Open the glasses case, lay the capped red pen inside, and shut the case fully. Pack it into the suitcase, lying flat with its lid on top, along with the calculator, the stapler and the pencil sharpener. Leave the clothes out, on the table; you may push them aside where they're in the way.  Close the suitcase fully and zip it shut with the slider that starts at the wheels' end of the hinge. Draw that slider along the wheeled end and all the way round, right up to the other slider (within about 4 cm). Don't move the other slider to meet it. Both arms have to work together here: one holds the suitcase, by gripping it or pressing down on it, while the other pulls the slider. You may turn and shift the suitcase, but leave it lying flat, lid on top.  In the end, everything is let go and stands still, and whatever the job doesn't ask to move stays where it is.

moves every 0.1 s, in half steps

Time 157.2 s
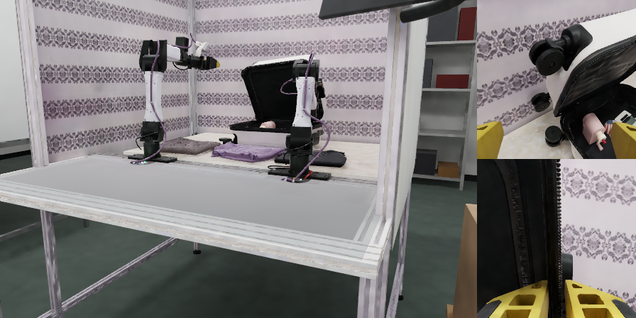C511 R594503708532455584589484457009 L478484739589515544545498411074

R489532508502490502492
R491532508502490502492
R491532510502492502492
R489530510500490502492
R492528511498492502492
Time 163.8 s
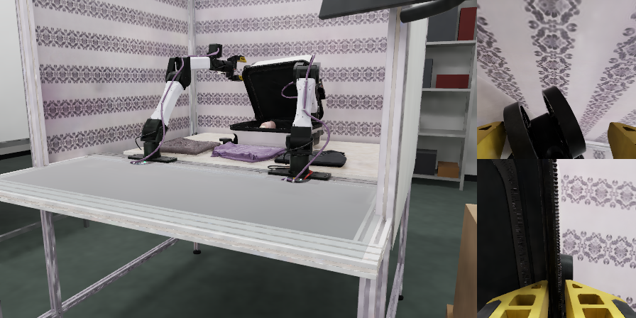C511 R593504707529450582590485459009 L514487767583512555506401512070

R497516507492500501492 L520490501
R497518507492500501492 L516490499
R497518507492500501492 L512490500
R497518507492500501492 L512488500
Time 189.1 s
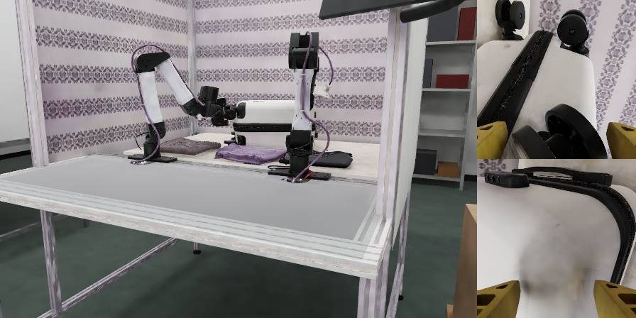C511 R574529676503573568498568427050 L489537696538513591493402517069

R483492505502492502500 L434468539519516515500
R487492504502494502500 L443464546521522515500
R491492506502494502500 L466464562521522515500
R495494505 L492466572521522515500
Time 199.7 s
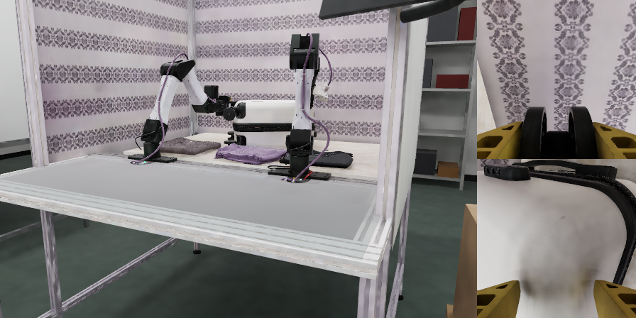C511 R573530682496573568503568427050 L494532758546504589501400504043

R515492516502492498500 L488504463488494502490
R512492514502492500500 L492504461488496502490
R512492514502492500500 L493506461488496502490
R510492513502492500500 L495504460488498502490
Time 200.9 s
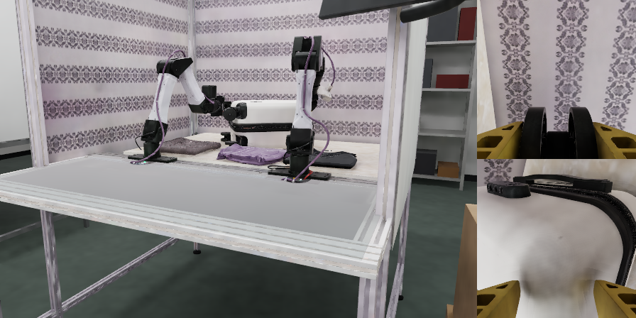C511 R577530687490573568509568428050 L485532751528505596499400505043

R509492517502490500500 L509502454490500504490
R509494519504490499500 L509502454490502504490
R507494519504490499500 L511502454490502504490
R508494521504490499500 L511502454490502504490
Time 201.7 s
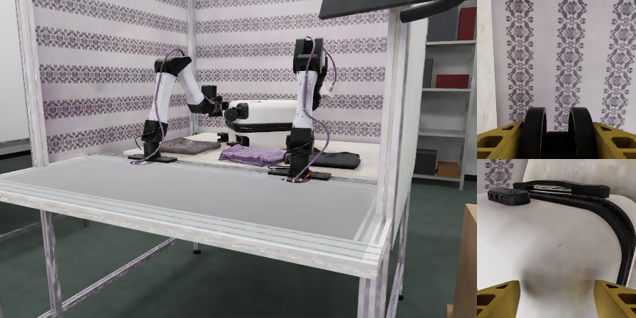C511 R579530691486573567513568428050 L480532746517505598498400505043

R506494523504490499500 L517500453492504503490
R506494523504490499500 L518500452492506503490
R506494523504490499500 L520500450492506503490
R506494523506490499500 L520500452492510503490
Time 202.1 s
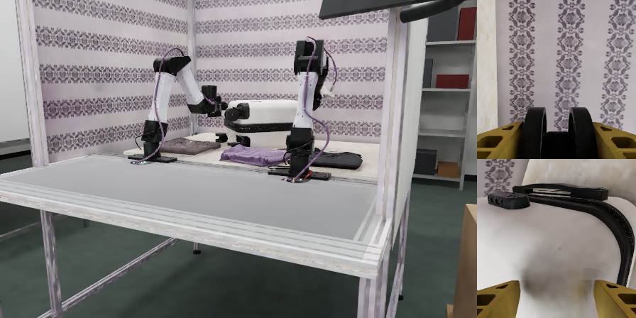C511 R580530693485574566515568428050 L478532744512505599498400505043

R504494526506490499500 L522500452492512503490
R504494524506490501500 L524500451492514503490
R504494524504490501500 L526500451492516503490
R504494524504488501500 L530500448492520503490
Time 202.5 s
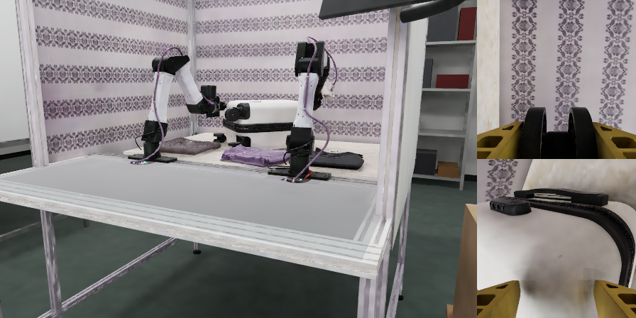C511 R581530695483573566517568429050 L475532741508505600498400505043

R502494522504488501500 L532500448492522503490
R502494522504488501500 L536498449492524503490
R501494520504490501500 L538498449492526503490
R501494520504488501500 L542498448492526503490
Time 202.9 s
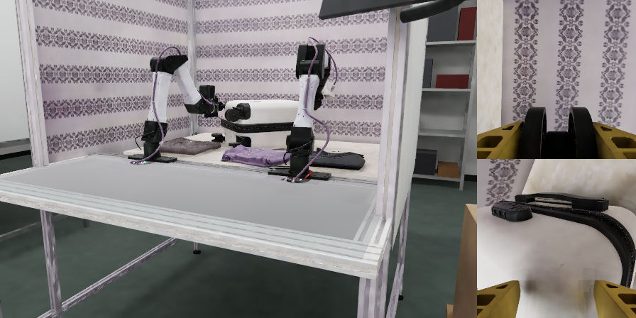C511 R582530698481573565520568429050 L473532738505505600497400505043

R499494520504488501500 L542498446492528503490
R499494520504486501500 L544498446494528501490
R499494520504486501500 L546498448494530501490
R497494521504486501500 L548498447494530501490
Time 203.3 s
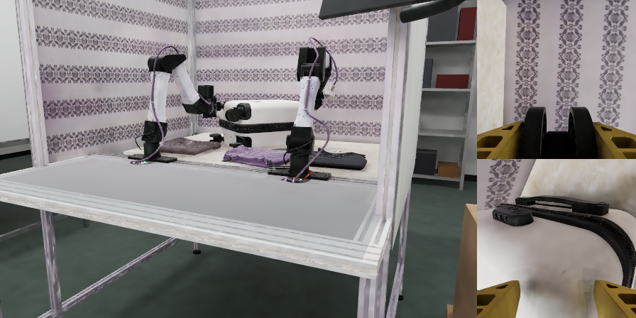C511 R583530700478574564522568430050 L471532735504505600497400506043

R497494521504484501500 L550498447494530501490
R497496517504488501500 L553496453494530501490
R497496517506488501500 L555496452494532501490
R495496519506486501500 L557496452494532501490
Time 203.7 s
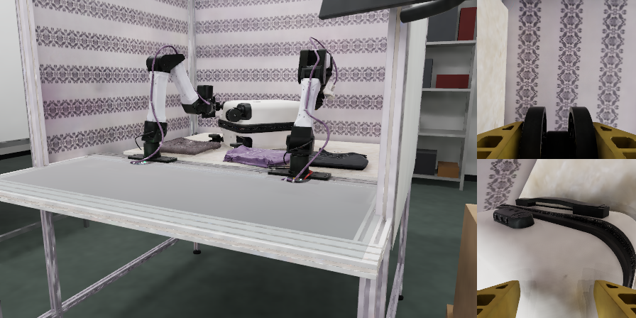C511 R583529702476574563525567431050 L470532733503506600497400506043

R495496517504488501500 L557496454494534501490
R497496517505488503500 L559496452494534501490
R498496514507486503500 L559496454494534501490
R496496513507488503500 L560496456494534501490
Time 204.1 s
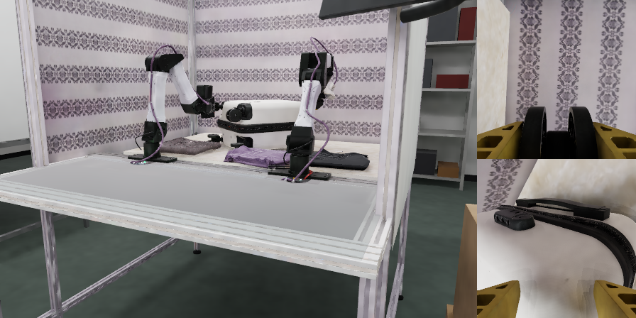C511 R583529703474574563527568431050 L469532731502506600497400506043

R495496509507490503500 L562496459494536501490
R495494507505492503500 L563496463494536501490
R493492505505494503500 L565496463494536503490
R493492505505494503500 L565496465494536503490
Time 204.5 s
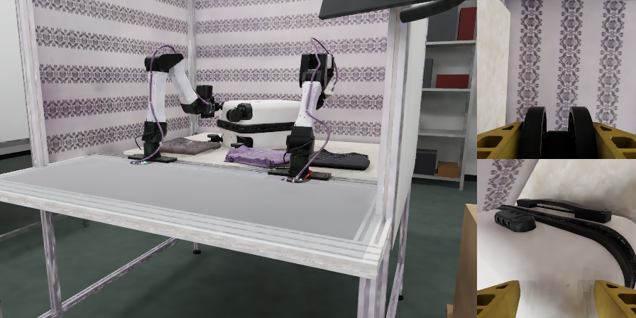C511 R584530704473573563528568432050 L469532731501506600497400506043

R492494503505494503500 L565496465494536501490
R494494503503496504500 L565496465494536503490
R494494503 L565496465496536501490
R494494503 L565496465494536501490
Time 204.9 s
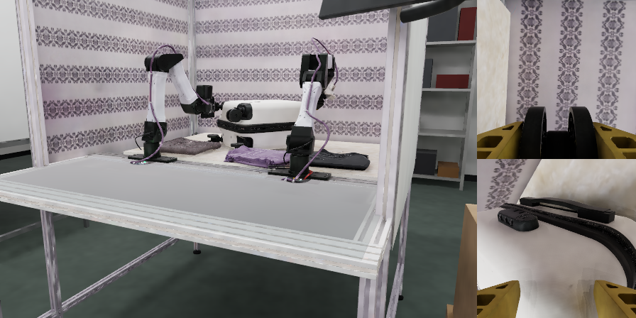C511 R584529704472572563529569434050 L469532731501506600497400506043

R496498501 L565496465494536503490
L565496465494536503490
L565496465496536501490
L565496465496536503490
R500500500 L500500500500500500490
hold
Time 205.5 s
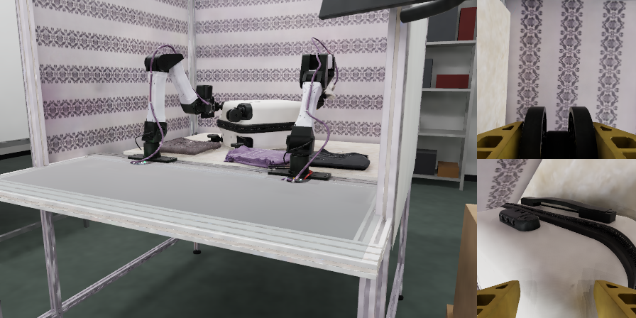C511 R584529704471572563529569434050 L469532731501506600497400506043

L504500497
L506500497
L506500497
L506498497
L506500497
L506500497
L506500497
R500482486 L517498491498508500490
R498466474 L528496485498514500490
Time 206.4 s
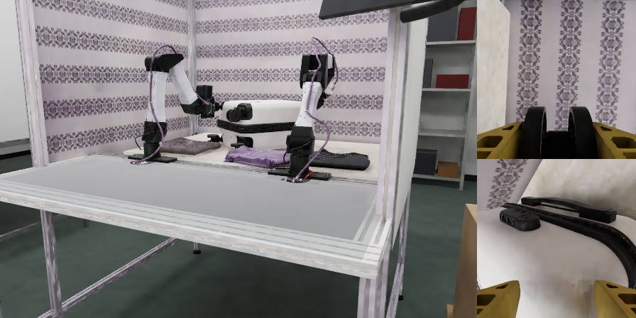C511 R584529704471572563528569434050 L469532731501506600497400506043

R495446460500500498500 L539494477498520500490
R494430450 L552492469496526501490
R478416441507492483500 L560492460496530501490
R466402439515486467500 L567490448496536503490
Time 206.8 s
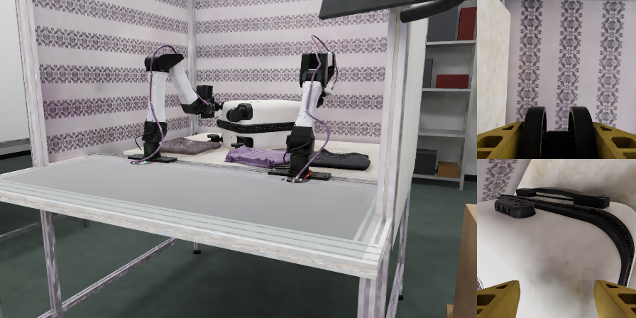C511 R582526699470573561529568433050 L468532730501506600497400506043

R460408440519482454500 L566490443496536503490
R500500500500500500500 L500500500500500500490
R500500500500500500500 L500500500500500500490
R513520506496504503500 L508498513
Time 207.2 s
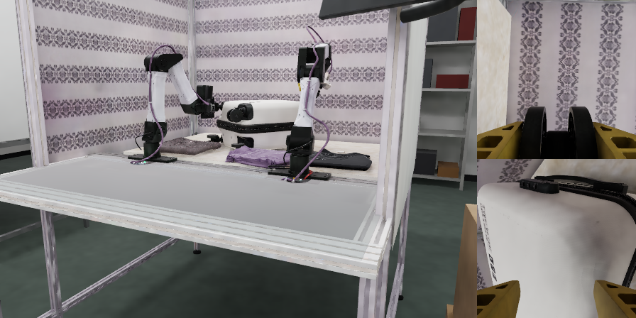C511 R577519697469572563536570438050 L468532729500505600497400505043

R510514486494504499500 L508498513
R510498488 L508498513
R510498488 L508498513
R510498488 L508498513
R510498488 L508498513
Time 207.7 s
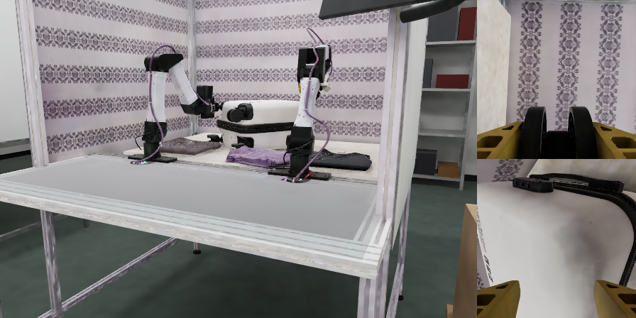C511 R577520697469572562536569437050 L468532729499505600497400505043

R510498488 L508498513
R509496490 L508498513
R507490493 L508498513
R505486493 L508498513
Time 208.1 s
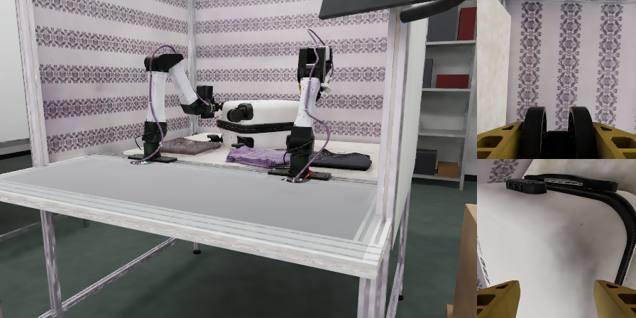C511 R578521696469573561535568436050 L468532729499505600497400505043

R503486493 L508498513
R503490495 L508498513
R504496497 L508498513
R502502502 L508498513
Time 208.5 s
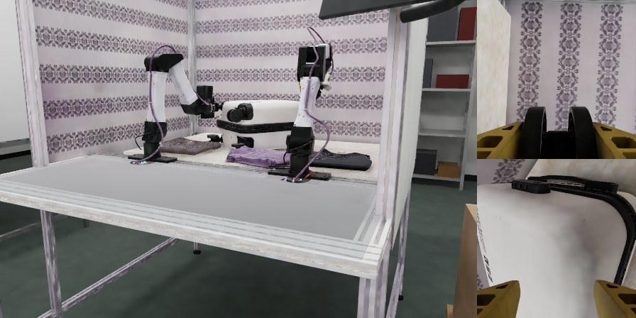C511 R578519696470573562536569437050 L468532729499505600497400505043

R502504502 L508498513
R500504502 L508498513
R500504502 L508498513
R505484491 L506498511500504500514
R509462480 L504498510500504500514
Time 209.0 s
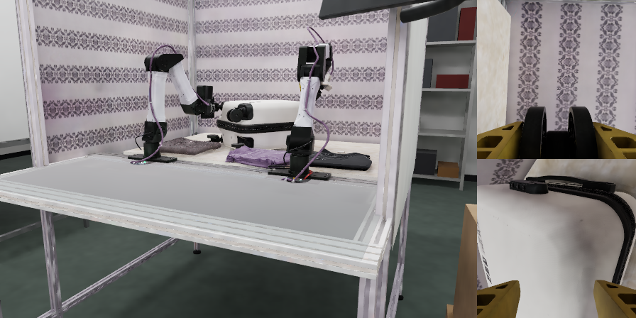C511 R578519695471573561535568435050 L469532729500504600495400504049

R500446474503494491500 L478500500500516500513
R488440476507486483500 L444506491497524505500
R481468481503484483500 L441508487495522507500
R466478481508478474500 L430500493500526512500
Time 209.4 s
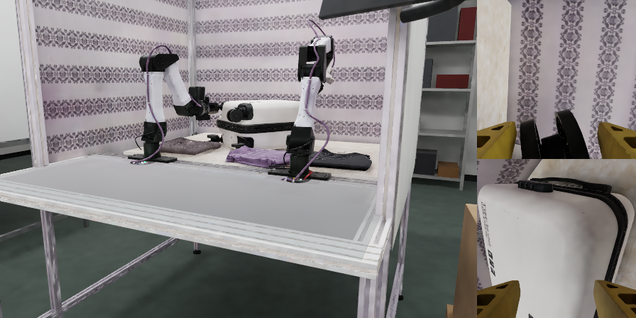C511 R579513692473574562538567437050 L464533727509505599494400506056

R452476482512472464500 L441502498501536520500
R438476482517466457500 L448514503501540532500
R434470491524462451500 L467516508503542542500
R442478495526462449500 L494518511506544550500
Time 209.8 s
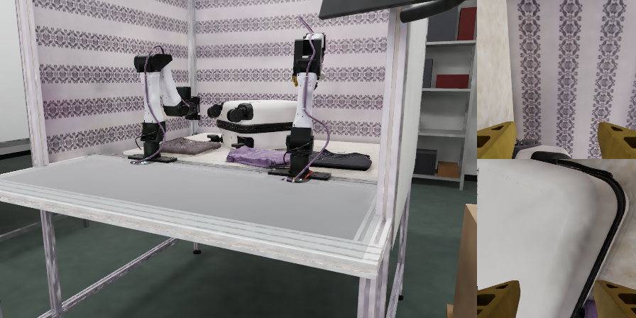C511 R571512686476577559556561443050 L456533729524504597499400505056

R451486498524462447500 L500524512509542553500
R452488502524462447500 L498528514511540555500
R450490504522460448500 L495532517513538555500
R447492509520458450500 L489524518517538554500
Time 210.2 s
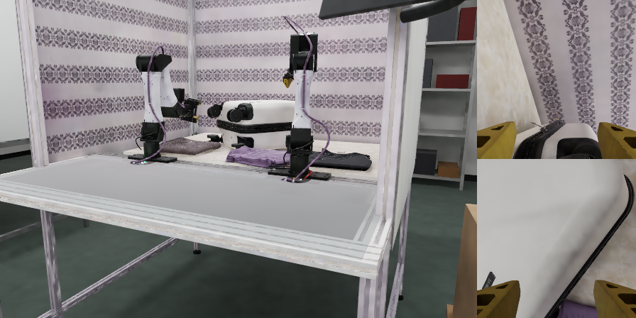C511 R562513682483578560579548460050 L456537731544508590522402498056

R444492515518458450500 L484518515523538551500
R439496522513458453500 L479516508526538548500
R436502527509456454500 L474518502528538546500
R432506531503456455500 L473518498532538545500
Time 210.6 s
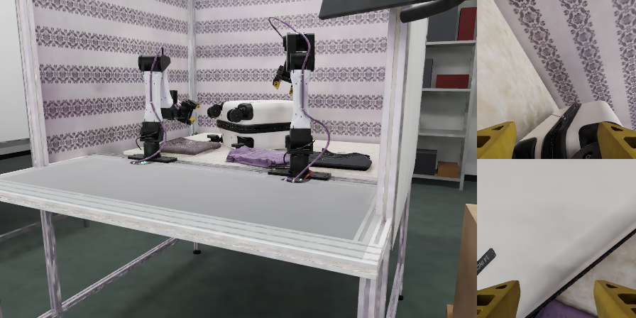C511 R552513682486579559593531480050 L453540732558508581537409483056

R431514538497456458500 L473514498535538543500
R429530536491456459500 L478514500537538541500
R427550526483456458500 L478516500537536541500
R426554516481456459500 L480516503539536540500
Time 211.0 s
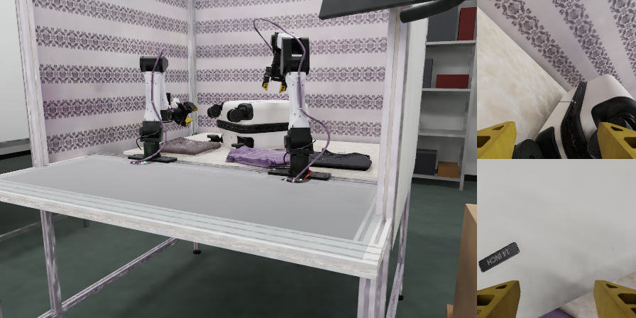C511 R540514686489583555599514500050 L451541732571506570545420461056

R425550512483454458500 L480518503539534538500
R448540506487466470500 L483522507539534538500
R474532502490478479500 L483526509536532537500
R492524503494490487500 L486528512536532535500
